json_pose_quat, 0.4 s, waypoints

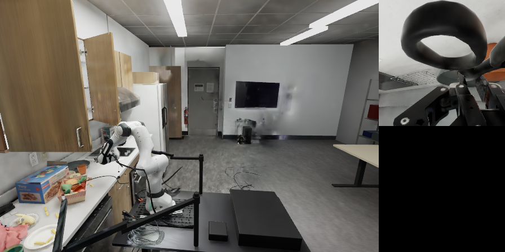R 659 -384 134, 66 -35 -67, 46 89 -1, 19. Camera -377 1211 887, 9 -97 -23, -100 -10 0
{"arm": {"position": [0.659, -0.384, 0.134], "rotation": [0.396, 0.213, 0.887, -0.102], "gripper": 0.019}}

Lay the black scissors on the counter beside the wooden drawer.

{"arm": {"position": [0.657, -0.395, 0.075], "rotation": [0.406, 0.233, 0.877, -0.106], "gripper": 0.000}}
